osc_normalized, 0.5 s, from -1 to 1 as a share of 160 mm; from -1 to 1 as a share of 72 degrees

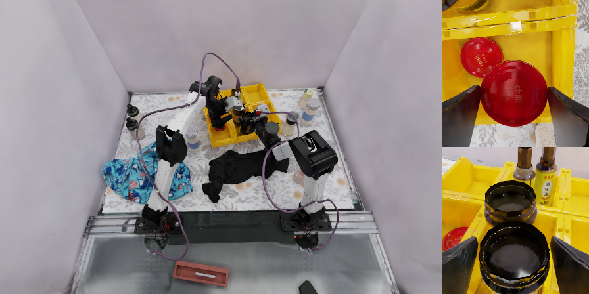R 466 -88 138, 90 44 4, 44 -90 0, 70. L 452 38 121, 10 -48 -87, -99 -13 -4, 65. Camera -188 19 949, 51 2 -86, -1 -100 -3

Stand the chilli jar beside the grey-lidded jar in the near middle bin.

[-0.319, -0.153, 0.133, -0.001, 0.003, 0.001, -0.97, 0.002, 0.000, 0.001, 0.000, 0.000, 0.000, 0.46]
